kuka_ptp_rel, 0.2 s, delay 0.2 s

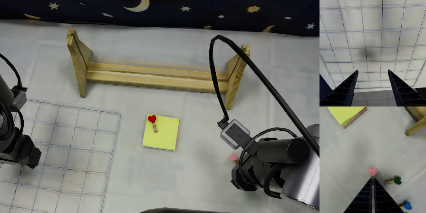R joints -41 -61 62 -120 -48 62 -70, 306 -152 44, 22 26 -94, 77 -64 0, 6. L joints -27 71 -34 -113 70 88 54, 263 320 89, -8 1 -100, -11 -99 0, 65. Camera 137 14 876, 33 2 -94, 7 -100 0

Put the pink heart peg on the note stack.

R: PTP_REL {A1 -3.42, A2 9.71, A3 -0.18, A4 5.83, A5 3.00, A6 5.79, A7 8.08}
R: GRIP(2.8)
L: GRIP(65.8)
